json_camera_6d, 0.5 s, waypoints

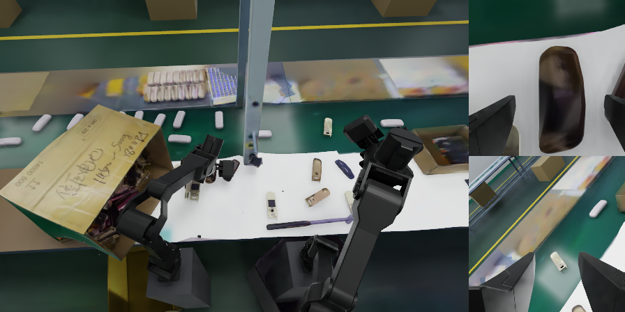R 365 -45 651, 42 -51 75, 67 73 13, 32. L -94 48 969, 0 6 100, 100 5 0, 65. Camera 894, 0 -55 -84
{"right": {"position": [0.365, -0.045, 0.651], "rotation": [0.615, -0.445, -0.650, 0.668, 0.733, 0.130], "gripper": 0.032}, "left": {"position": [-0.094, 0.048, 0.969], "rotation": [0.047, -0.997, 0.058, 0.999, 0.047, -0.004], "gripper": 0.065}}

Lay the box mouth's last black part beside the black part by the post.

{"right": {"position": [0.364, -0.045, 0.641], "rotation": [0.602, -0.429, -0.673, 0.673, 0.726, 0.140], "gripper": 0.032}, "left": {"position": [-0.104, 0.039, 0.943], "rotation": [0.057, -0.998, 0.014, 0.998, 0.056, -0.036], "gripper": 0.065}}
